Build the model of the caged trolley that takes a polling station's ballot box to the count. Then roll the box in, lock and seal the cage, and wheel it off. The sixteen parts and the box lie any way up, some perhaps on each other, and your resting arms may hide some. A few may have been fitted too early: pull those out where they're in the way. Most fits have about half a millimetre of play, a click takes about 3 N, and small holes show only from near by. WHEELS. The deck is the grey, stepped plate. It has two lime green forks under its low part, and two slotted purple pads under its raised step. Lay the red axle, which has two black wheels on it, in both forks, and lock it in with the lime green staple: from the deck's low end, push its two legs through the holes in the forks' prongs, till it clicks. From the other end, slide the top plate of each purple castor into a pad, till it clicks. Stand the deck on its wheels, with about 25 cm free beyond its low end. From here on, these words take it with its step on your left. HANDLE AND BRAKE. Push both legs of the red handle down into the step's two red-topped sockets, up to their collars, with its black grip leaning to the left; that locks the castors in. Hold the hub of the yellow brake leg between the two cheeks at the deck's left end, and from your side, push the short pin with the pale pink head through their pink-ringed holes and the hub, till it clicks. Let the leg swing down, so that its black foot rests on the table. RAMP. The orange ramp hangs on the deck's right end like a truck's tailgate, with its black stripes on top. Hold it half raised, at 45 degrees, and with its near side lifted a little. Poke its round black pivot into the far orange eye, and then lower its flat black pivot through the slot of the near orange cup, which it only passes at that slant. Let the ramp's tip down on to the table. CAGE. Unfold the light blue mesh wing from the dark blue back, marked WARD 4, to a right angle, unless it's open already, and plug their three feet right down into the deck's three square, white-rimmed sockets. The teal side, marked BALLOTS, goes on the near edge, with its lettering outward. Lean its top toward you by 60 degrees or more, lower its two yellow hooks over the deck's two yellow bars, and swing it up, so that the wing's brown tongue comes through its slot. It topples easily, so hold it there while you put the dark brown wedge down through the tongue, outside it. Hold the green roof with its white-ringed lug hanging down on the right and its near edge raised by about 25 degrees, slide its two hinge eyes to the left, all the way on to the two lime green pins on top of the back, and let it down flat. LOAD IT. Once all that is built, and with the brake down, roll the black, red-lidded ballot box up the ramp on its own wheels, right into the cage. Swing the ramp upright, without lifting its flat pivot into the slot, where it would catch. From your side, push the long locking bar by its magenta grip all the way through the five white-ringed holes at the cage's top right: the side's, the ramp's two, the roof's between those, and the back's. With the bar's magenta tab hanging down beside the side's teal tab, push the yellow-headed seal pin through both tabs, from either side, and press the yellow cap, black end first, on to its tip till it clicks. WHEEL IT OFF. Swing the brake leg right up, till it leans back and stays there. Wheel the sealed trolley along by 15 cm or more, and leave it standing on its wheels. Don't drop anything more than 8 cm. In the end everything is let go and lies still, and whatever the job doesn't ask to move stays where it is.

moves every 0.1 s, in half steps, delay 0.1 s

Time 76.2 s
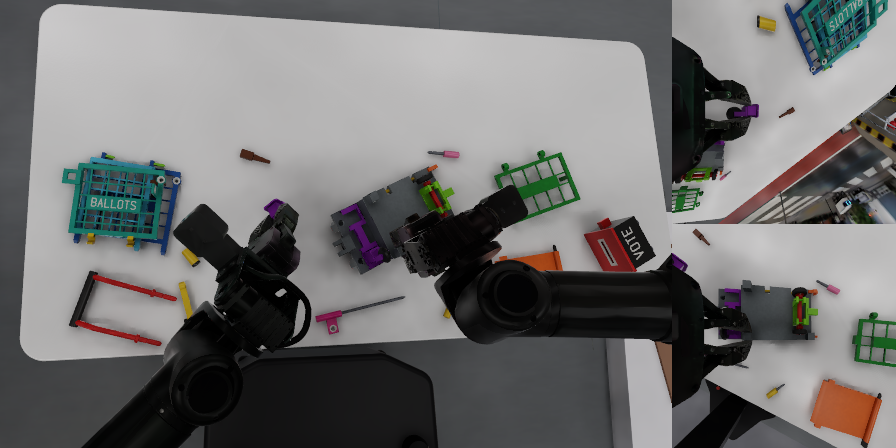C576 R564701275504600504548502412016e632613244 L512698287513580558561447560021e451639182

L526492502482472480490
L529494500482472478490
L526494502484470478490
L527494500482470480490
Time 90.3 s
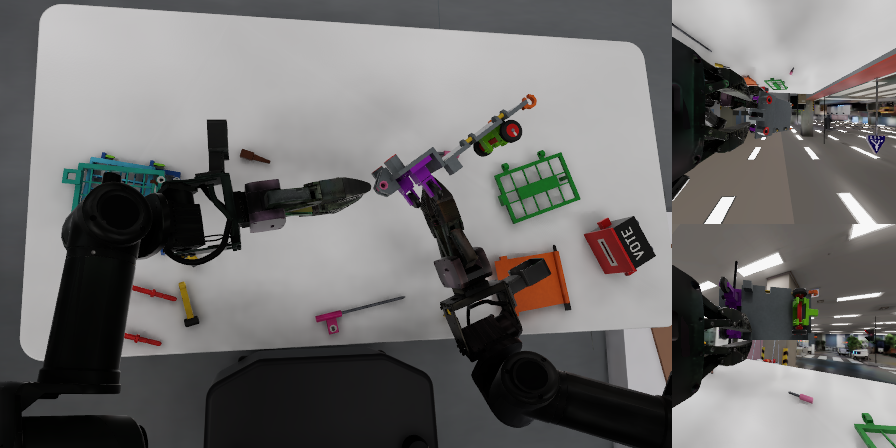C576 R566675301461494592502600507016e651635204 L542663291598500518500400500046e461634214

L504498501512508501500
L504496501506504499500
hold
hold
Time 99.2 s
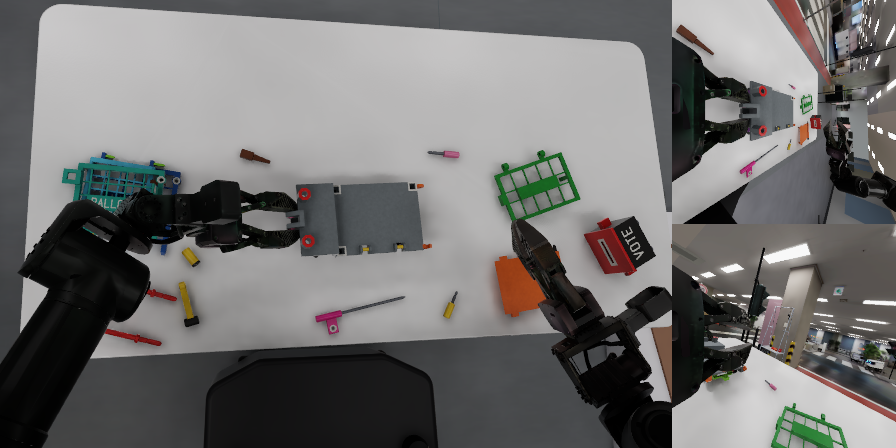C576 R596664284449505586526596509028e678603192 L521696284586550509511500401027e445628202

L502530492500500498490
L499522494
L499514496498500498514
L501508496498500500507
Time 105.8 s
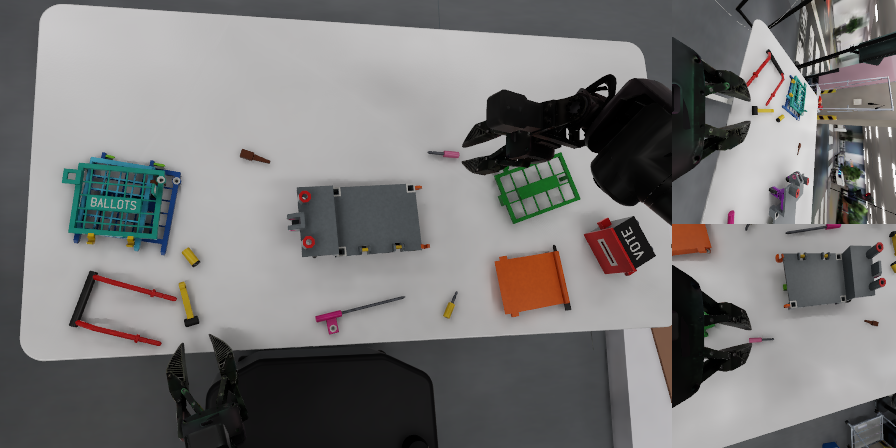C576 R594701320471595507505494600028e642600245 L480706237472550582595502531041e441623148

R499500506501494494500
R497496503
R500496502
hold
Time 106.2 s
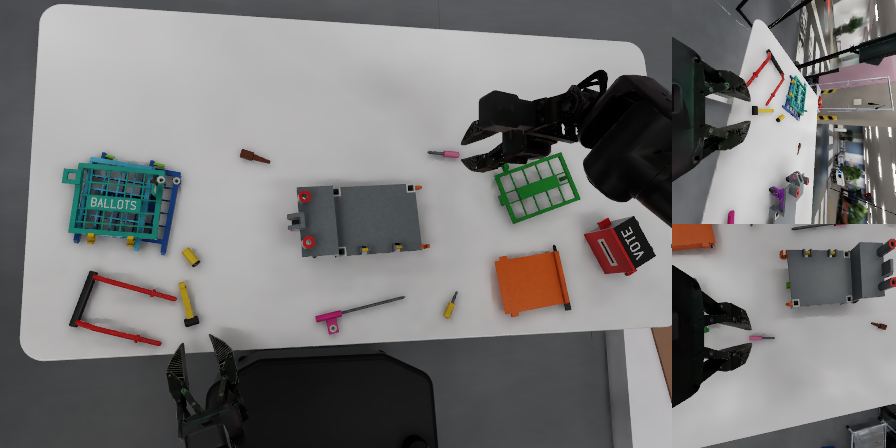C576 R594702321474596507502493600028e640600246 L480706237472550582595502531041e441623148

R500496502
R500496502
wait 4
R498506502 L497502505
R495510503 L495504511
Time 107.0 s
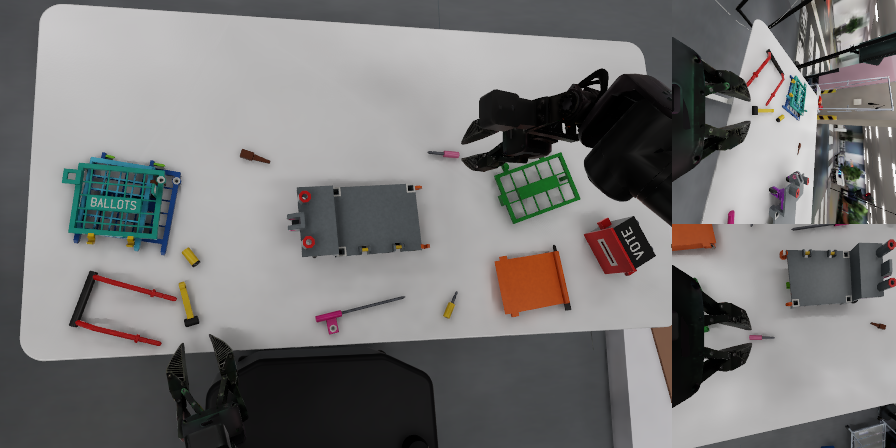C576 R594701322474596507501493600028e640600246 L480706237472550582595502531041e441623148

R493522505 L491508521
R491530502 L488510526
R494524501500500498500 L489506522
R496520499 L492506519
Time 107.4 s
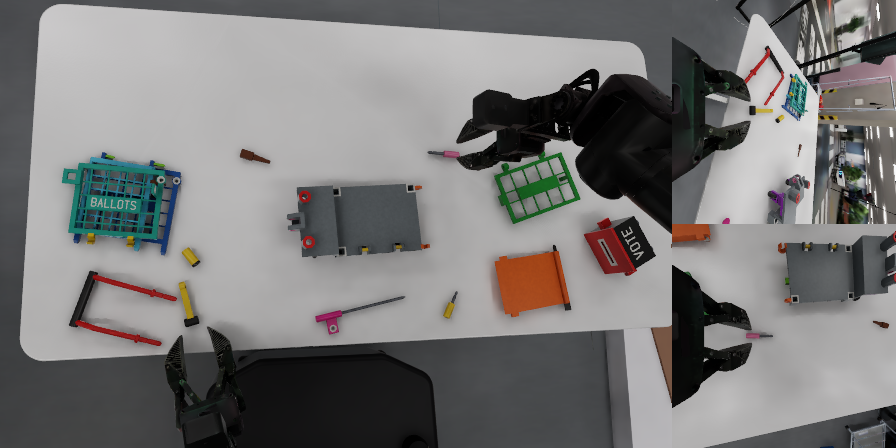C576 R593705323474596507501493600028e637602247 L479708240473551582595502531041e441624149

R496520499 L493508515
R496522499 L492508517
R496520499 L493506515
R496514499 L495502511
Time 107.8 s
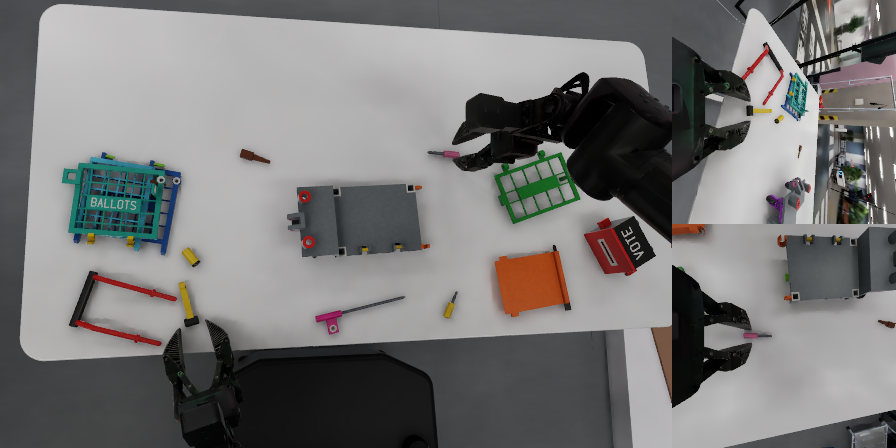C576 R592708323474596507501493600028e635604247 L478710243473551582595502531041e442625150

R497514497 L495504511
R496516499 L495506513
R498514498 L493504511
R498508498500500500472 L495500505500500500460
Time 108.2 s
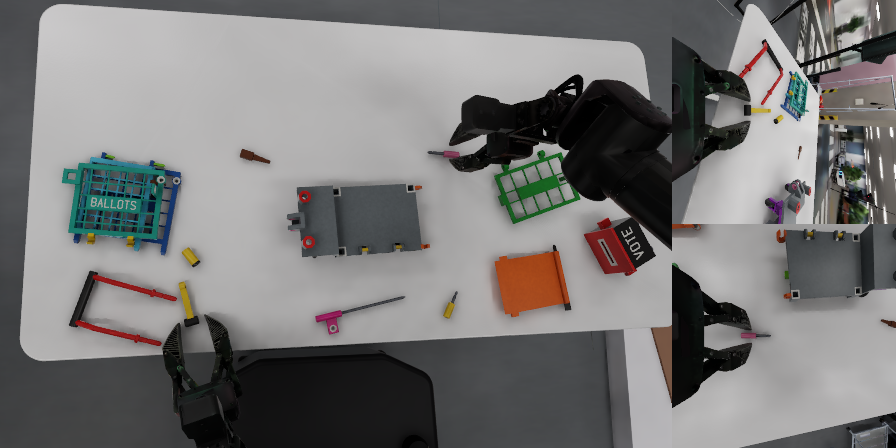C576 R591709323474596507501493600028e633605247 L477711245473551582595502530041e442626151

R500504500500500500472 L497500503500500500460
R500504498500500500480 L496500501500500500468
R500504498500500500490 L496502501500500500480
R498504498500500500490 L496502499500500500480
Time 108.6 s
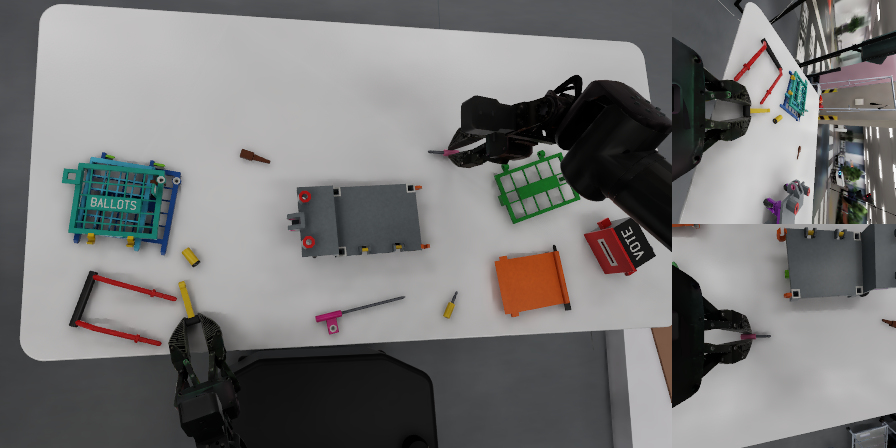C576 R591709323474596507501492600011e633605247 L477710245473551582595502531021e442626151

R500504498500502500490 L496502499500500500480
R500504498
R501504496
R501504496
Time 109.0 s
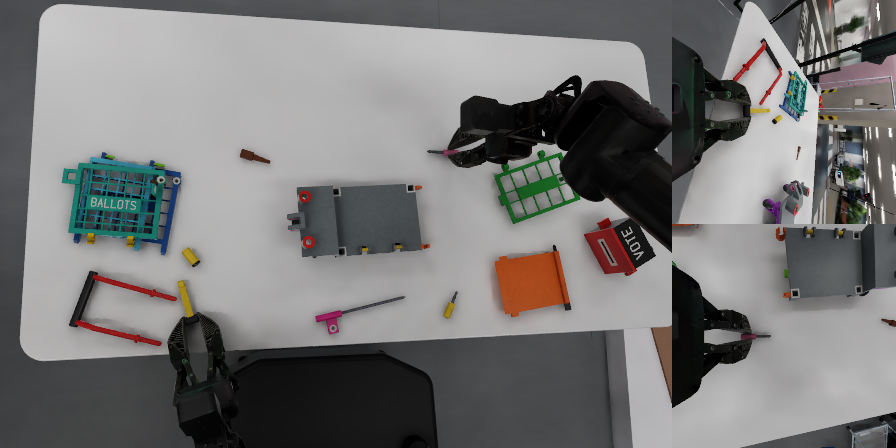C576 R591709324474596508501492600011e633605247 L477710245473550582595502531021e442626151

R501504496
R501504496
R501504496
R501504496
R500504498
R501504496
R501504496
R501504496
R501504496
R501504496
R501494496 L500490498
R501484496 L500478498
R499460487 L503452503
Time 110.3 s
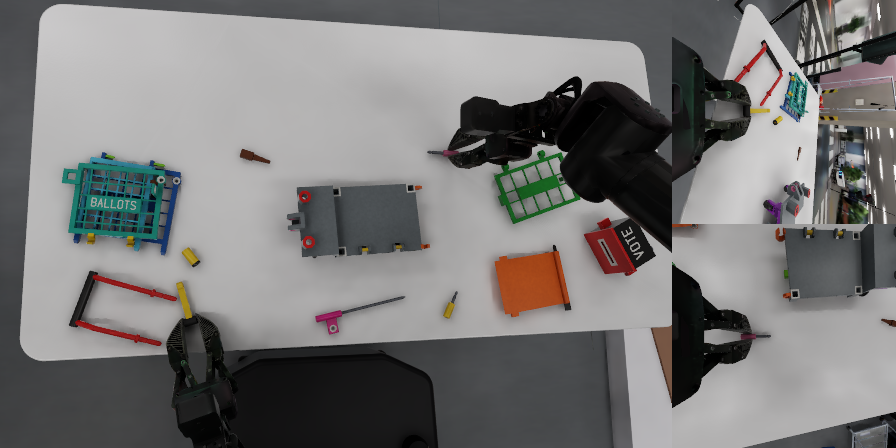C576 R591709322474596507502493600011e636604246 L476710244472552581595503531021e440624151

R496438481 L504432509
R488426462502506500490 L506424510
R479424446502512500490 L507426508
R468432442502516502490 L506442510
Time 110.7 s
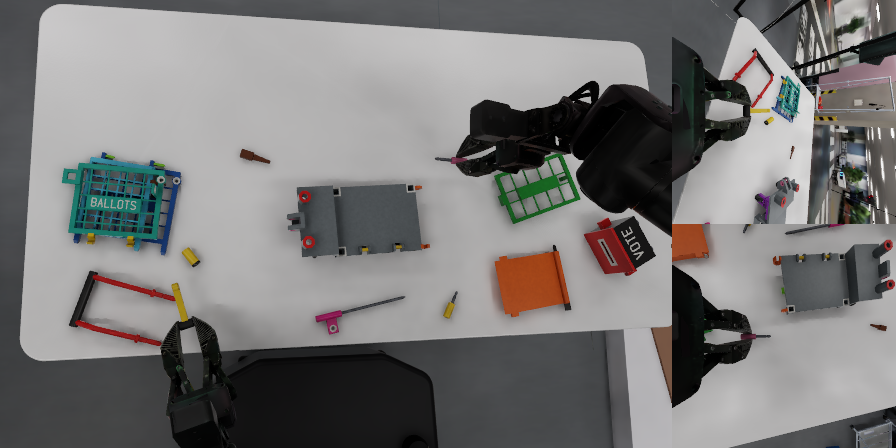C576 R591698314476597508508494600011e644599244 L476698244472552581595503531021e435618153

R467444446503520503490 L506460510
R470454450503520503490 L505472507
R466462449502522502490 L505480507
R463466447500524500490 L503488507
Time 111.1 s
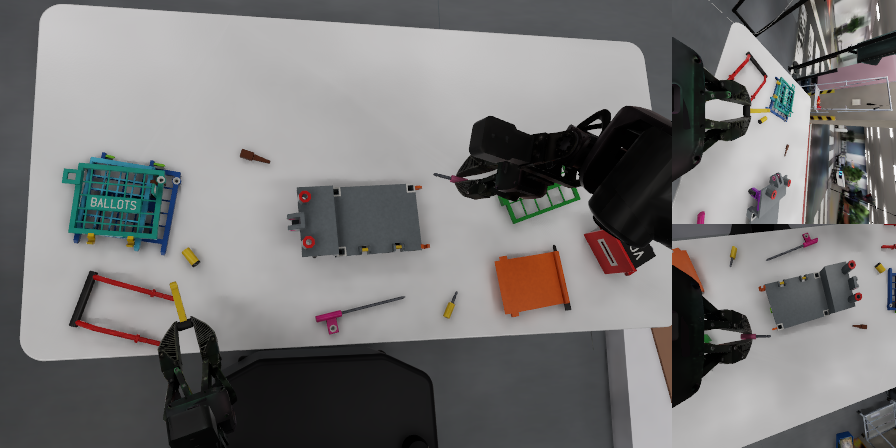C576 R586690303477597513524493597011e650597241 L477693244473551581595502531021e433615155

R461466446502522502490 L503490507
R454468447502520502490e488550489 L503490507
R453474444502522502490 L503490507
R447478445501522504490 L503490507
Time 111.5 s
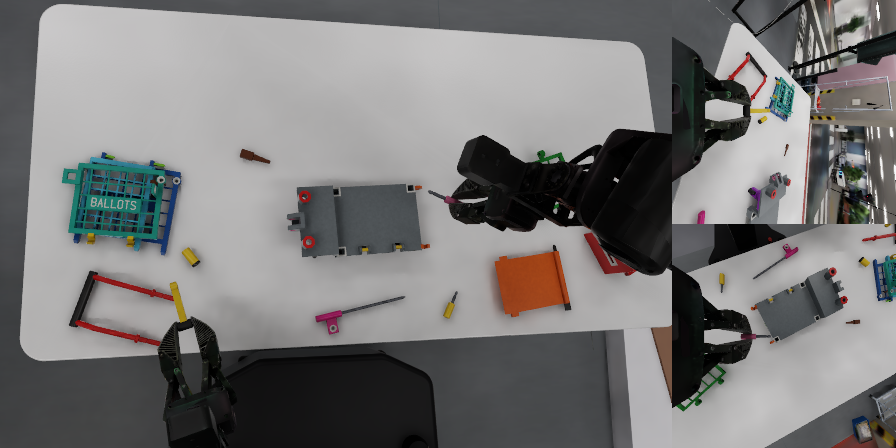C576 R580686293481597517538492592011e649603239 L477693244473551581595502531021e433614155

R449480446499524506490 L503492507
R453482453501526504490 L501496504
R457484454502528500490 L501496504
R448488441500530500490 L499498504
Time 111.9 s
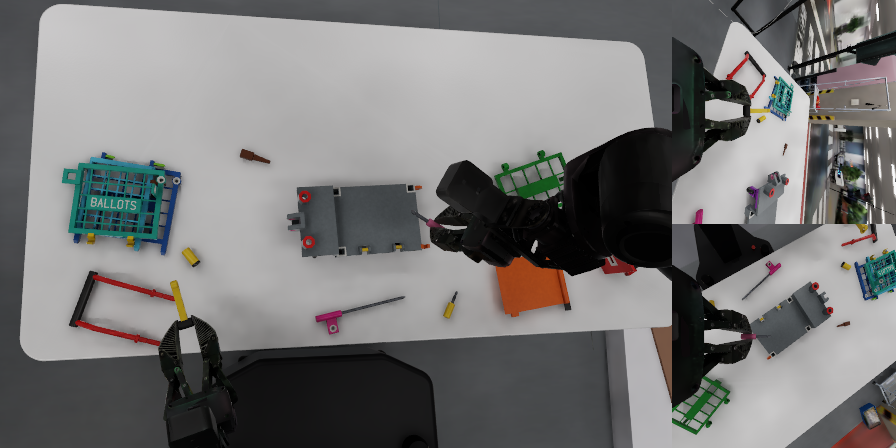C576 R571683281482596520553492585011e644612238 L477692245473551582595502531021e433614155

R445492436498534500490e496490509 L500498502
R453498436498530498490e498488510 Le504502491
R460504448501524496490 Le504502491
R454504451500526500490 L501502496
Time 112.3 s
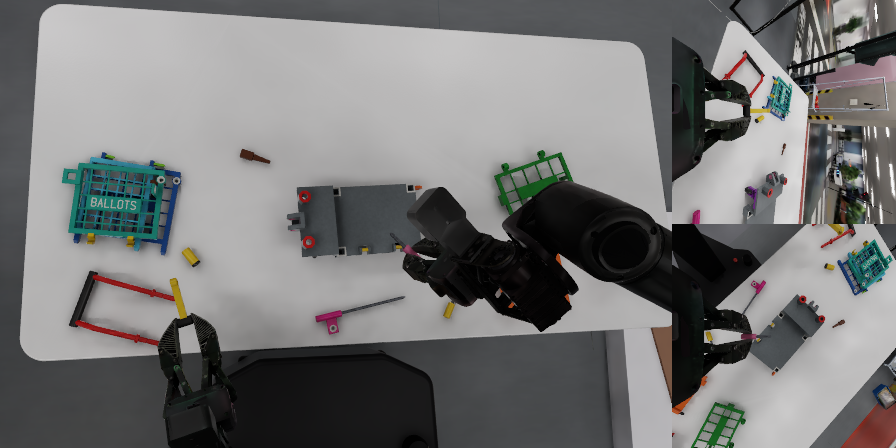C576 R561682270487596524570492571011e641613239 L477692245473550582595502531021e433614154

R452506450500522502490
R450512450500524502490e476510507
R445514451500528500490e467508511
R459510464500520498490
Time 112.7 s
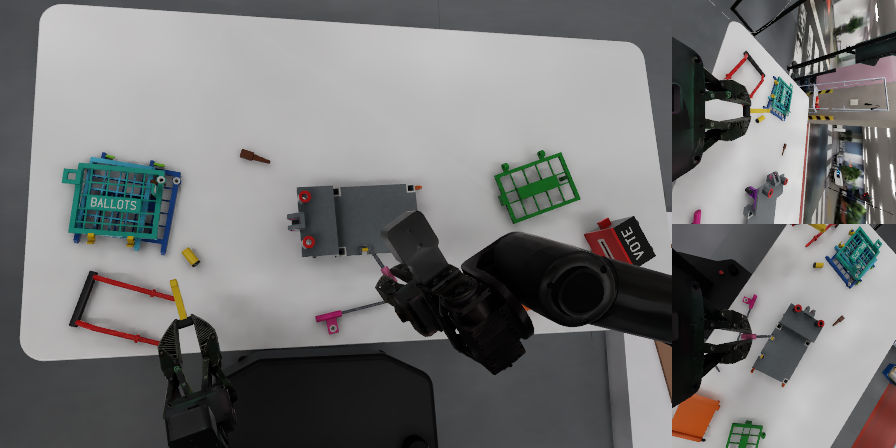C576 R552684262491596526582493557011e638617239 L477692245473551582595502531021e433614154

R454516467500522500490
R450526468500534500490
R463520471498520502490
R472522490502518498490
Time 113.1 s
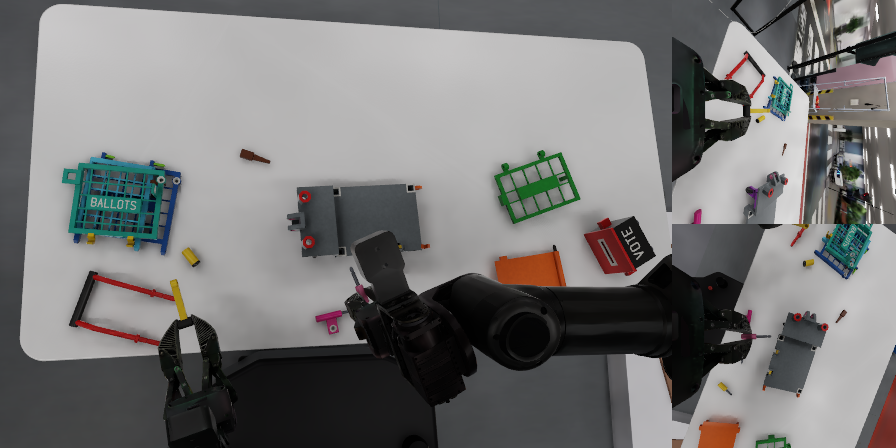C576 R543688255496597526591493540011e629619241 L477692245473551582595502531021e433615154

R464532498502532500490e451494518
R461550501500530500490
R473554519502524498490
R484538515500516498490
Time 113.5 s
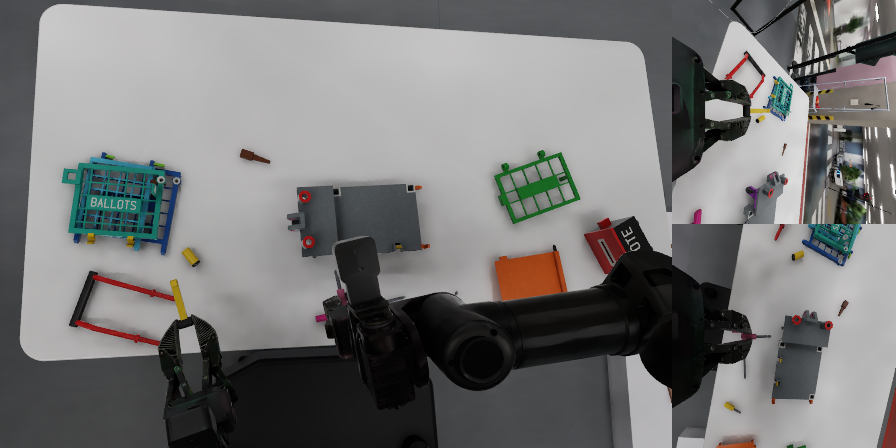C576 R536697256502596527598493520011e621619243 L477692245473551582595502531021e433615154

R488532510500506500490e477486513
R490532516500504500490e480478518
R497528524
R496522518
